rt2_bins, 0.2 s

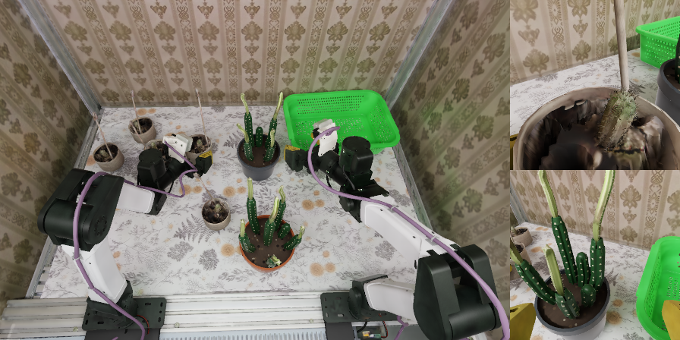R 382 -163 228, 81 52 -25, 52 -85 -9, 86. L 448 140 122, 81 -56 -18, -56 -83 4, 84. Camera -91 -12 840, 54 -3 -84, -3 -100 2

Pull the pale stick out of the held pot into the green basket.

0 125 142 144 131 121 144 30 120 128 137 129 127 109 56
